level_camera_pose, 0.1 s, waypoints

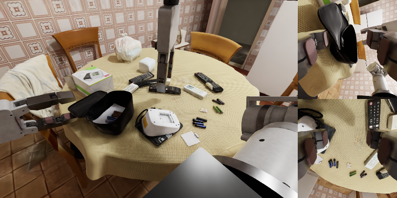R 69 327 526, 0 100 0, 35 -1 94, 101. L -287 356 395, 79 20 58, 32 -94 -11, 102. Base. Head -38 39. Camera 451, 0 63 78, 100 0 0
R517582382500600500535499594101 L428589349579520558532406489102 B500500500 E500500

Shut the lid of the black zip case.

R517582381501600500535499594101 L428587347579520557538410479102 E502500
